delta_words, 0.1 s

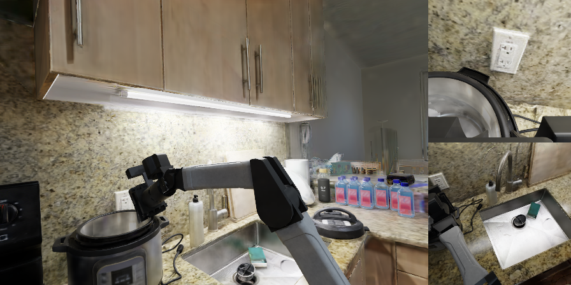R -233 229 670, -63 44 64, 65 -14 75, 31. Camera 576, 0 -1 100, 100 4 0

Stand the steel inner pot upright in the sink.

R left 1 down 3 away 1 tipaway 0 open 1
